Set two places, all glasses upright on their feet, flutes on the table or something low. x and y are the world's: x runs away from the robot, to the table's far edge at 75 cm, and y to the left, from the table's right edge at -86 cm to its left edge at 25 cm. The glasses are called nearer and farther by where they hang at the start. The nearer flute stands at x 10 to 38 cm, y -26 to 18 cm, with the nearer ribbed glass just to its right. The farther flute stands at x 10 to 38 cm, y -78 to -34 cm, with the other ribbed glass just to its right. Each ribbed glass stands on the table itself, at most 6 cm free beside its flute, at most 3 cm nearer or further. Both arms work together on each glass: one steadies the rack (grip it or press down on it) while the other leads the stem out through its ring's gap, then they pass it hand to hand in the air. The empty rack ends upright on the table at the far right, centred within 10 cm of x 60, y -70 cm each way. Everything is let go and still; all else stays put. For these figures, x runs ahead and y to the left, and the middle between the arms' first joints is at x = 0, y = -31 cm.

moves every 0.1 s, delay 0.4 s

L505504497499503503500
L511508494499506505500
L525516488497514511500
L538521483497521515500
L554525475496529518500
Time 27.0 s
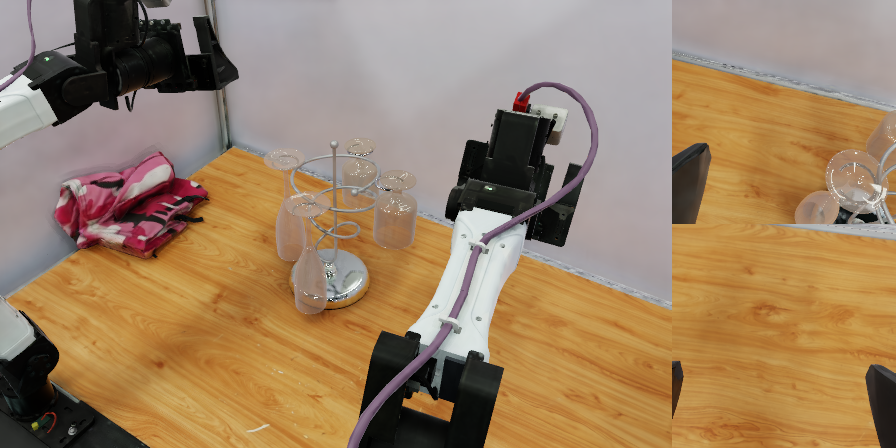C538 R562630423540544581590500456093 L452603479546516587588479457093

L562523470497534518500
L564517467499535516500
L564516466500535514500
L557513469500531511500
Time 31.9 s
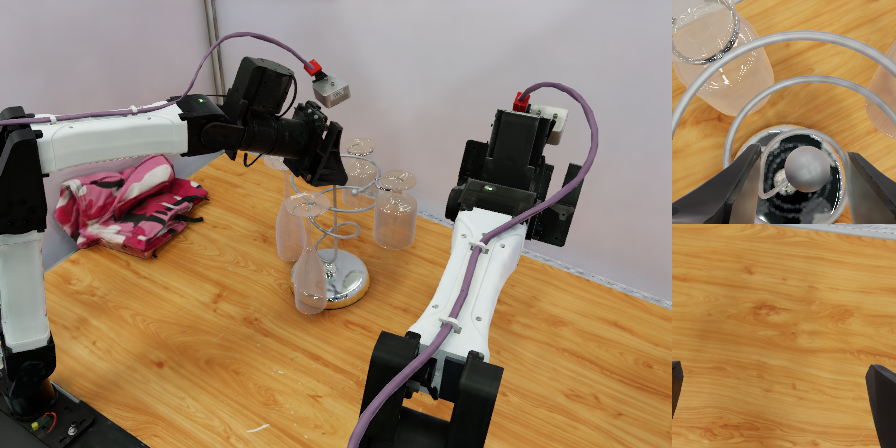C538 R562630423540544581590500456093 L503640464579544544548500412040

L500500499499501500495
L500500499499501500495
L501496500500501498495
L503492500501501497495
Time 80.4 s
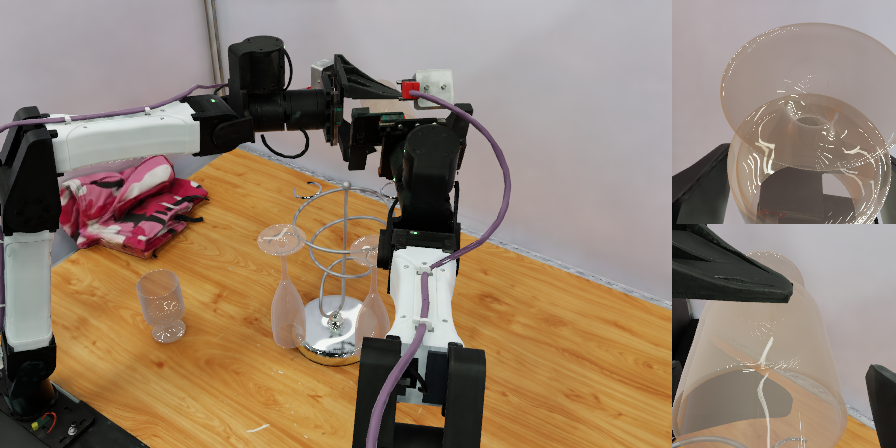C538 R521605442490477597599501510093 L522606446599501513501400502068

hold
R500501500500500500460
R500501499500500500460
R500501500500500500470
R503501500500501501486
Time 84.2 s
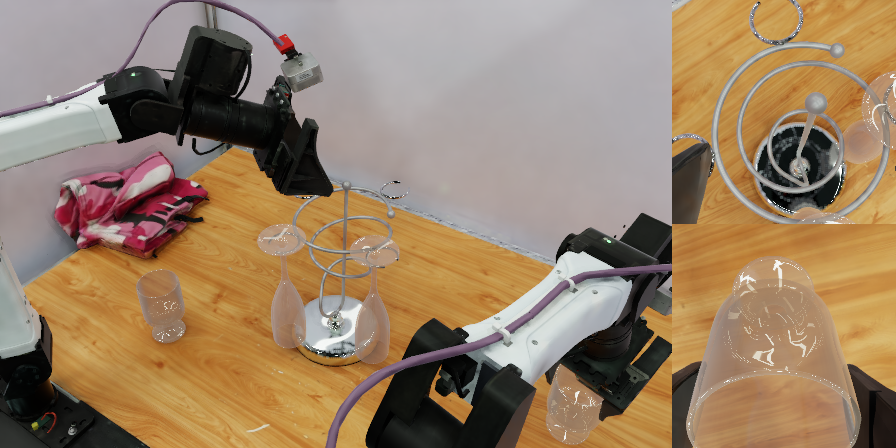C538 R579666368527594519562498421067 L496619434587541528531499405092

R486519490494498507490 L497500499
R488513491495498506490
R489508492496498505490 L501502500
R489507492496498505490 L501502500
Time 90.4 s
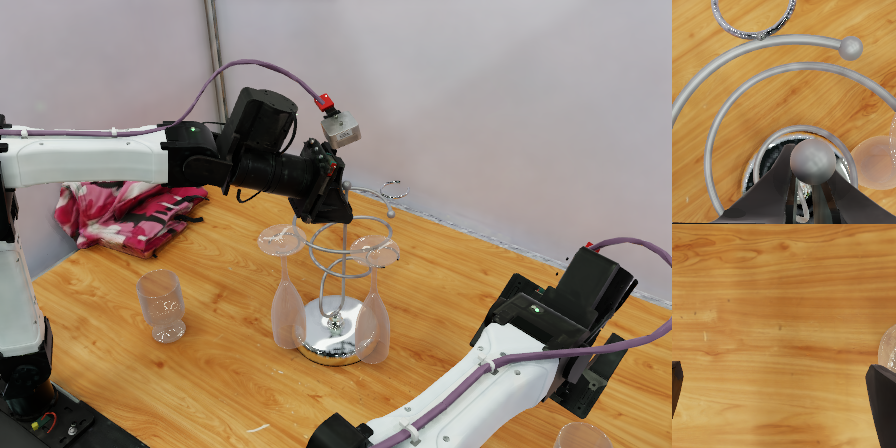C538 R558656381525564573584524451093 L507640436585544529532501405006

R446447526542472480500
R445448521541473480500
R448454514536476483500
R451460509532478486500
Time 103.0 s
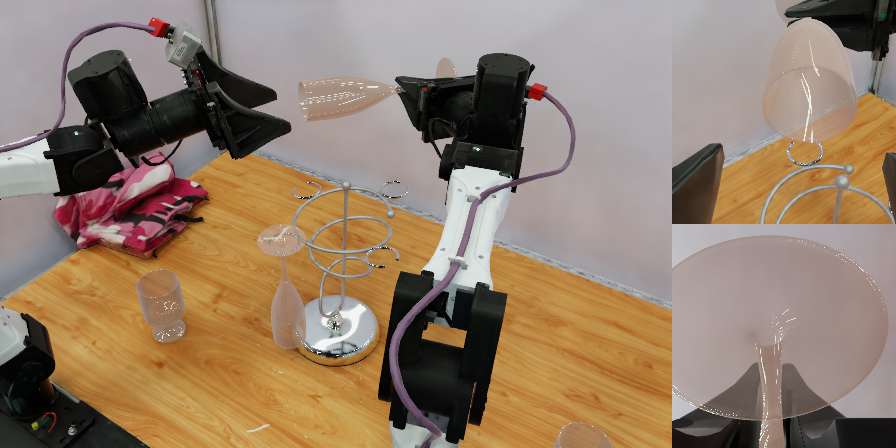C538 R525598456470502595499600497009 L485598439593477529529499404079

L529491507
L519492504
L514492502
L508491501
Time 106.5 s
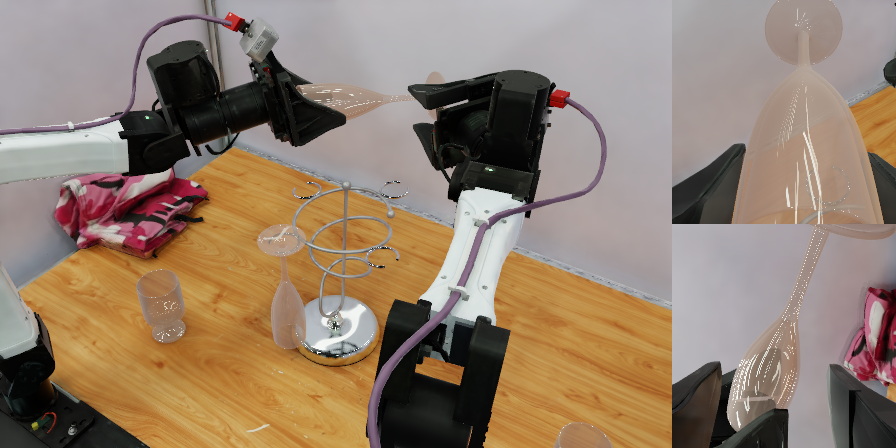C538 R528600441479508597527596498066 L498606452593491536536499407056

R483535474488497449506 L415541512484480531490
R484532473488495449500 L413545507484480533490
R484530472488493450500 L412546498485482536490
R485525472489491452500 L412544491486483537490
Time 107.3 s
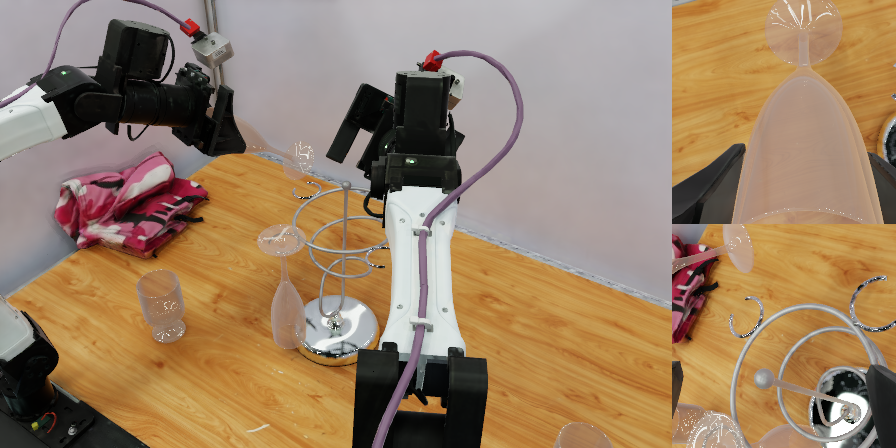C538 R511617433490536593593536496093 L456626463563549560567505426056

R494500485497496488500 L420534468474486527490
R496498487498498493500 L426534466470483522490
R497496488499499496500 L436533467467479513490
R498494489 L447533466465476507490
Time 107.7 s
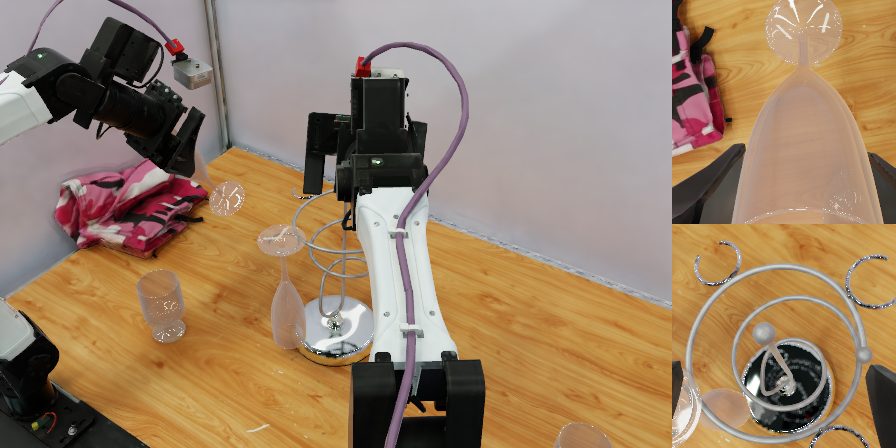C538 R506620430493542590600507505093 L436634459538573557572516432056

R497494490 L461531473471476501490
R497494490 L472529479477479498490
R497494490 L483529483484486499490
R497494491 L488534483487491501490
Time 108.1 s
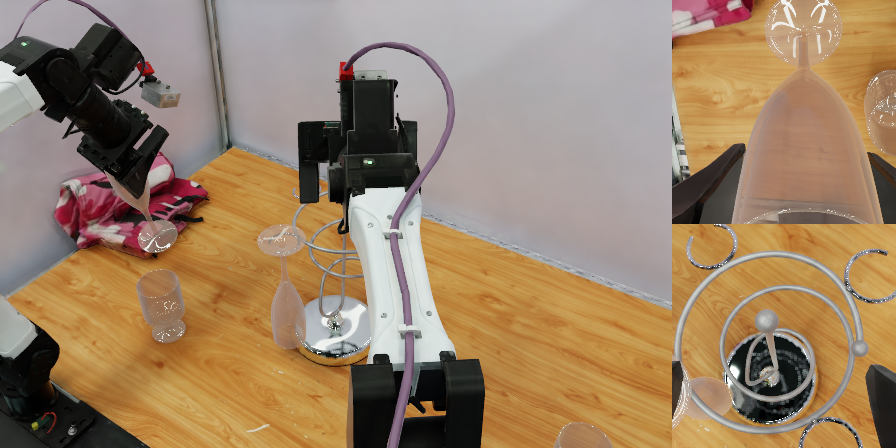C538 R506621429494544590600501506093 L416642455516589542582512445056

R498495493 L492531482489496502490
R499498497 L494524484491497501490
L494514486494498501490
R500502501 L494509487495498501490
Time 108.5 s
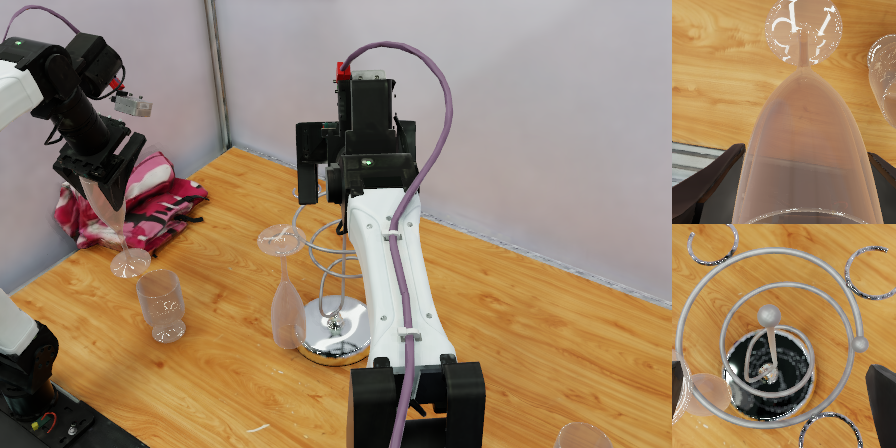C538 R505620427494544590600500507093 L409649453511594531591503458056

R500501502 L495508487496498501490
R500501502 L495507487496498501490
L494507487496498501490
R500501502 L494507487495498501490
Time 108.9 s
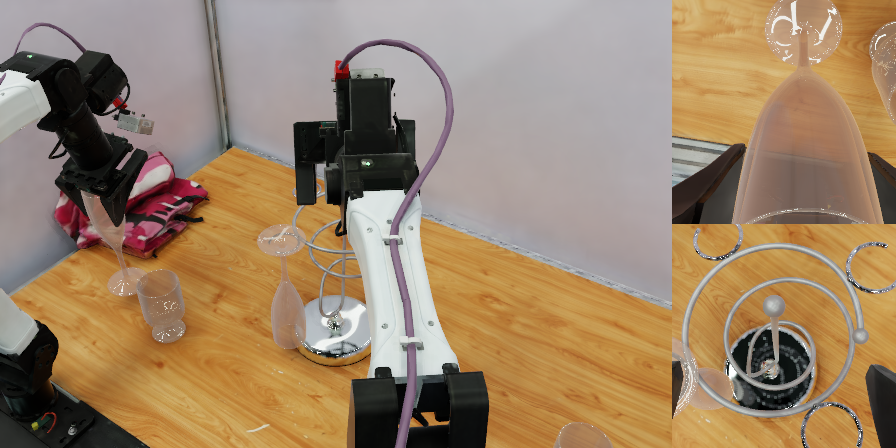C538 R505619426494544590600500507093 L409653452510596527591502459056

L495506488495498501490
L496504491496499501490
L497503492497499501490
R500501502 L498502494
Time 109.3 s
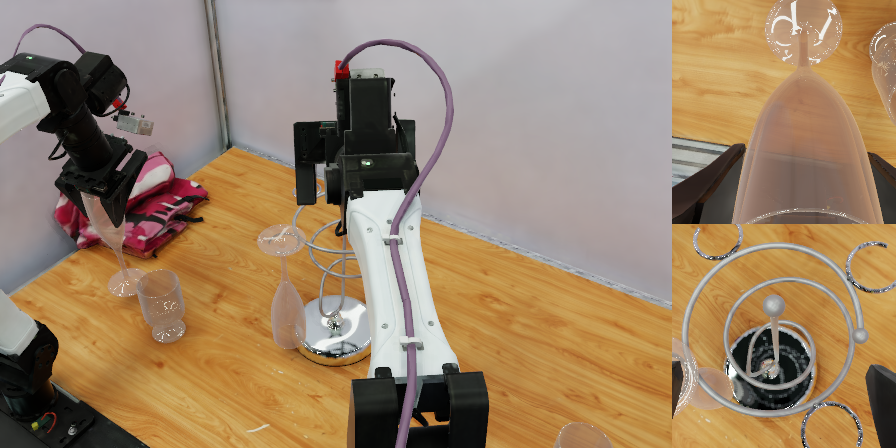C538 R505619426494544590600500507093 L408654451510596527591502459056

R500501502 L498501496
hold
R500502501
R500502501
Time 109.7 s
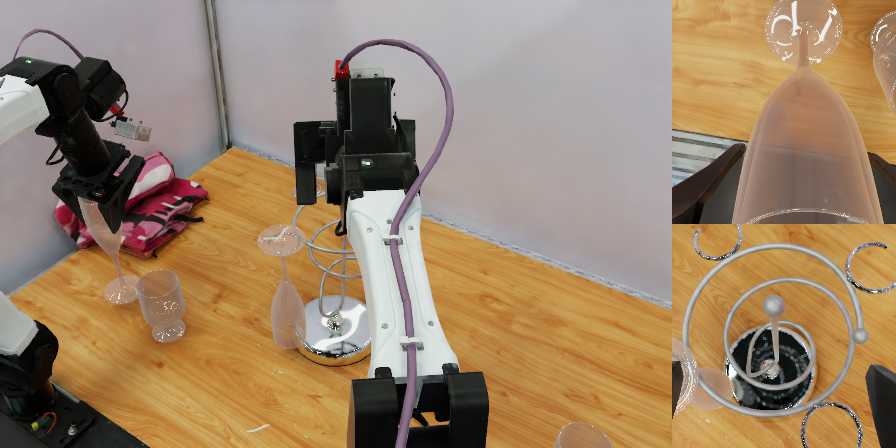C538 R505619426494544590600500507093 L408655449509596525592501461056

R500502501
R500502501
hold
hold
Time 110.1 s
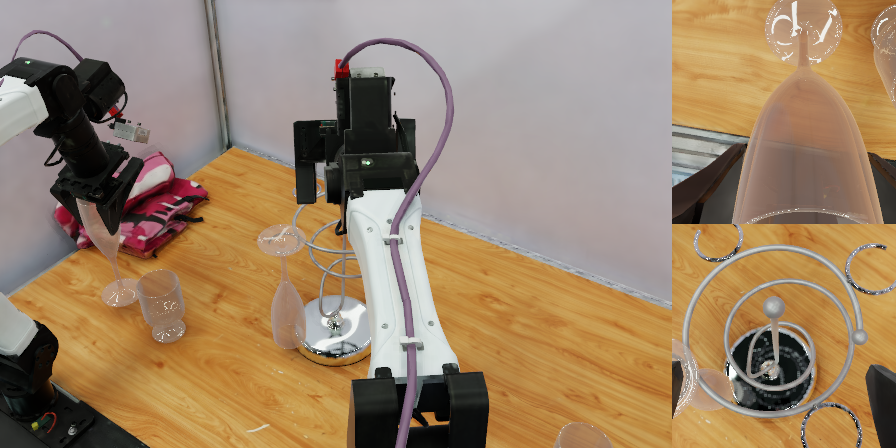C538 R505619426494544590600500507093 L407655448509597524592501461056

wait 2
R500501505501500501491 L501502503
R499503510503500501491 L502503504501501499490
R499510517504500501476 L502507506
R498519522503500501482 L502510508503501499490
R498532524501500501469 L502512509504501499490
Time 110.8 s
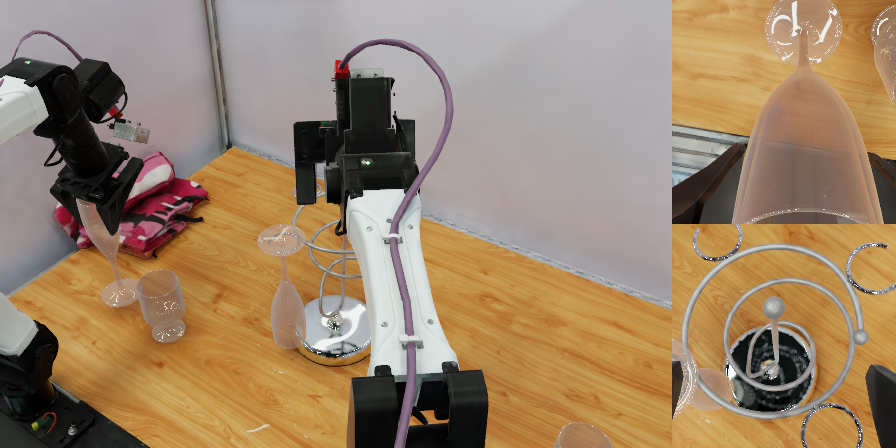C538 R505619426494544590600500507091 L407655448509597524592501461056

R498540526500499500480 L503513510504501498490
R498542524499499500477 L502511510504501498490
R498539522500499500490 L502510510504501498490
R499533517500499500493 L502508508504502499490
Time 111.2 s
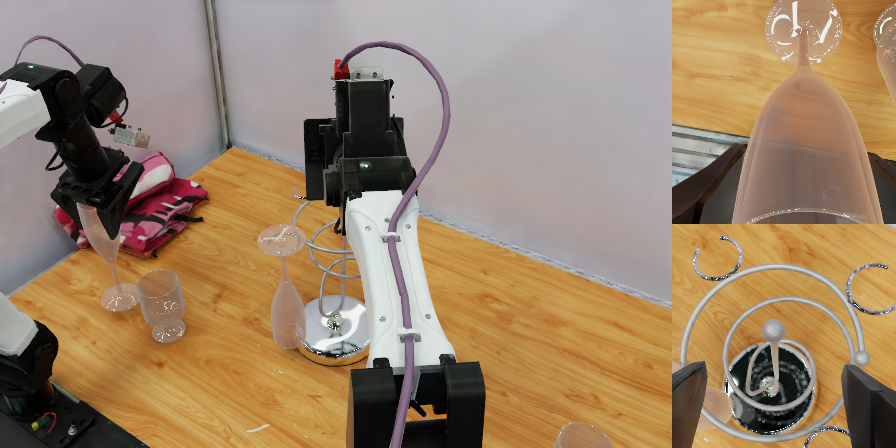C538 R505622431494541591600500507062 L407658448508597522592501461056

R500530512499500500500 L502506507504502499490
R500522507 L502504507504502499490
R500517503499499500500 L502502507503502499490
R501512501 L503502507503502499490
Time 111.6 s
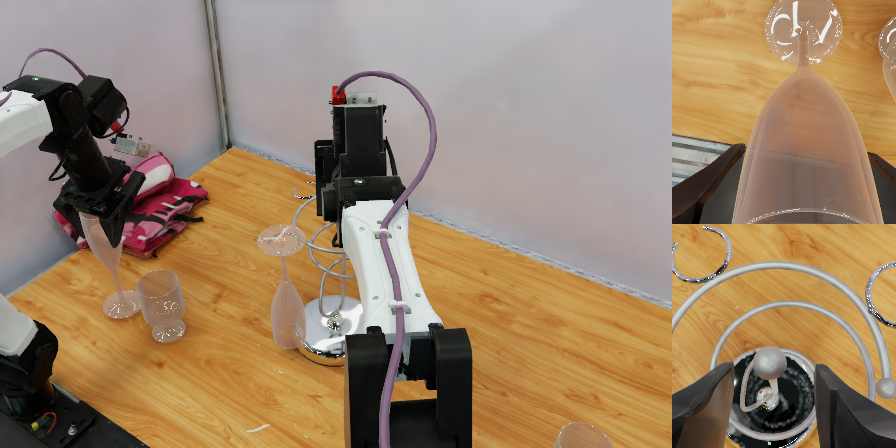C538 R504634438494543590600500507040 L407662449508597523593501463056

R501510500 L503502507504502499490
R501510499 L503504506503502499490
R501511499 L502505505503502499490
R501511498 L502503505503502499490
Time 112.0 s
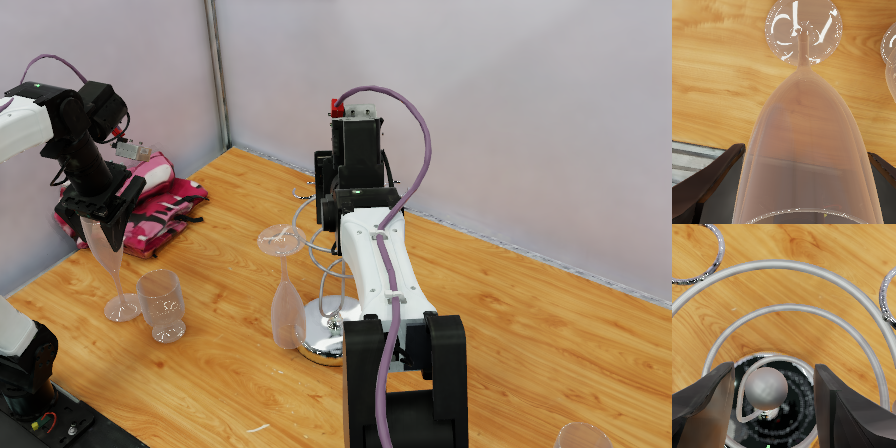C538 R504638440494543590600500507039 L407664449509597523593501463056

R500510498 L502503505502502499490
R500506499 L502503505502502500490
R500502500 L503503506
L502503505501503500525
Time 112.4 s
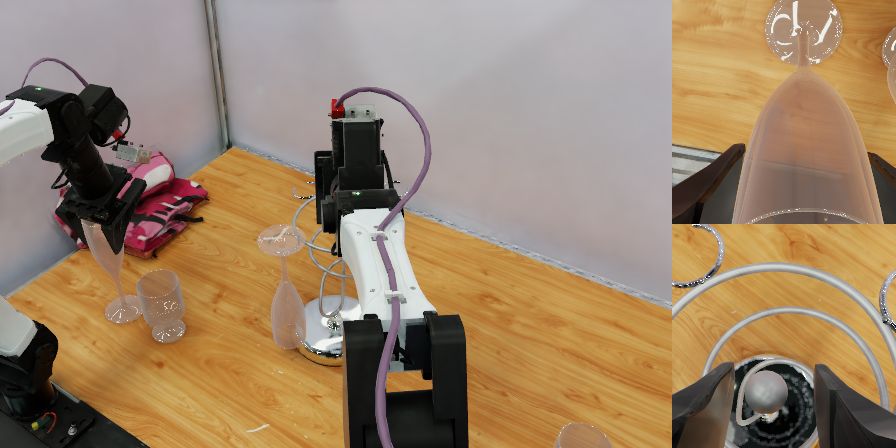C538 R504639440494543590600500507039 L406665449509597524593501463056

L502503505501502500525
R501501500499501500461 L501499501500502501522
R501501500499501500461 L500494498498502501500
R501501500499501500475 L498483494497502501500
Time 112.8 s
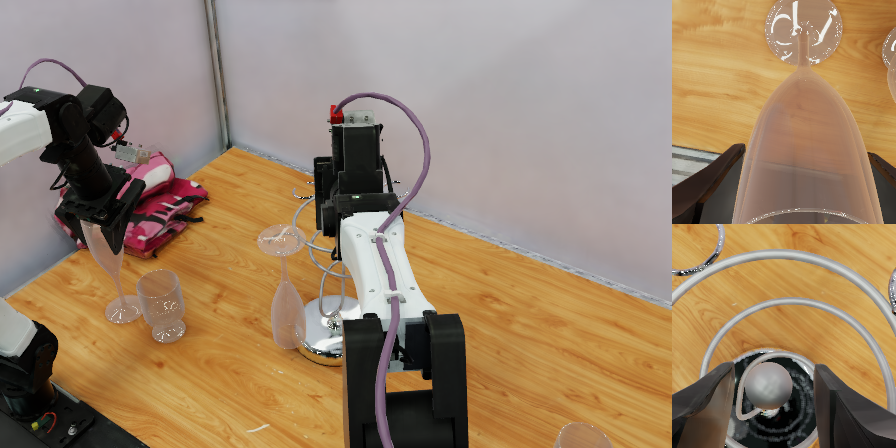C538 R504640440493544590600500508039 L406665449509597524593501463057

L496472490497502502500
R501500500499501500495 L498459492498502501500
R501500499499501500495 L498454493
R501500500 L503454499505504498500
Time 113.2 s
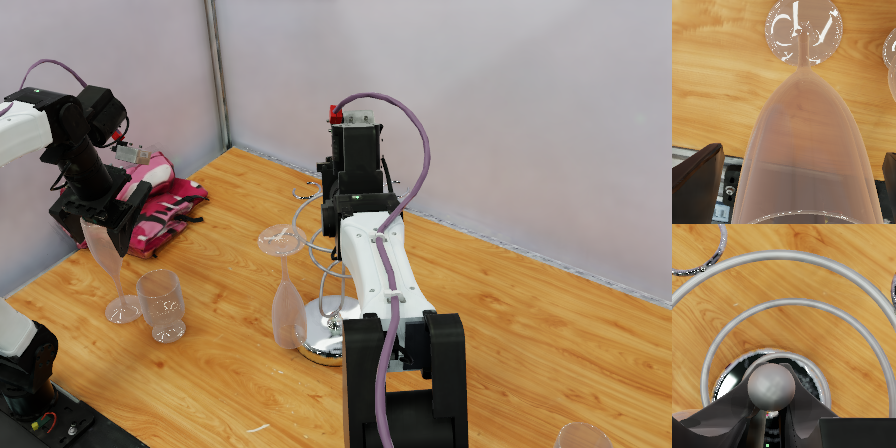C538 R503640440493544590600500508006 L406665448508597523593501462079

L508456504512506496500
L520459503522511490500
L530457502531515484500
L543456497536519476500
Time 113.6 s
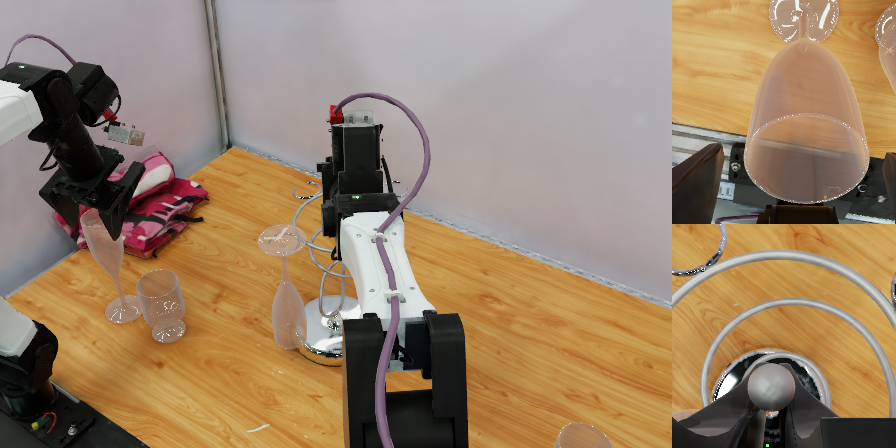C538 R503640440493544590600500508006 L406652448510596526593501462079

L551461495536521470500
L560470494531524467500
L567474495528526466500
L571475494527528465500
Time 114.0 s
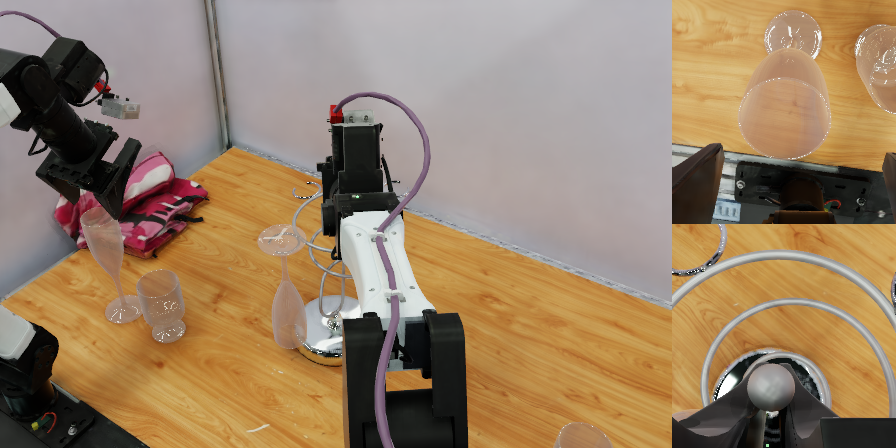C538 R503640440493544589600501508006 L411641446525585546588500453079

L572472492527529464500
L568471488527528463500
L564467485527527463500
L558466482527525464500
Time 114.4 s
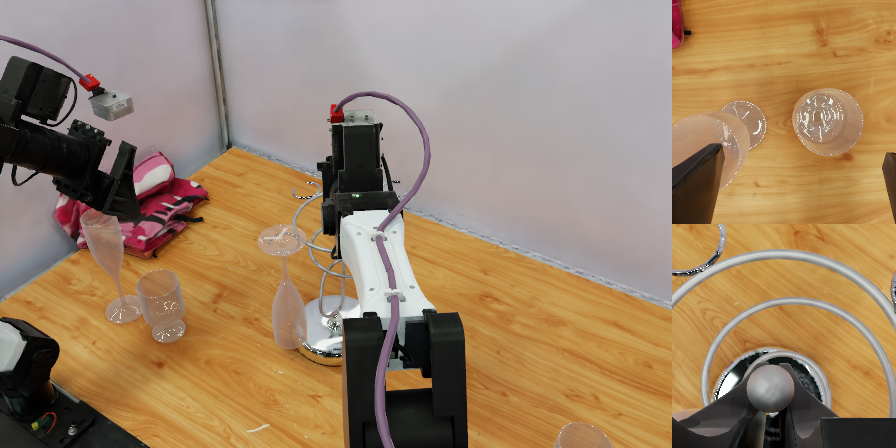C538 R503640440493545589600501508006 L426638440558560555573492432079

L553464480526524465500
L547467478524522467505
L541468476522520468505
L534473476518518472512
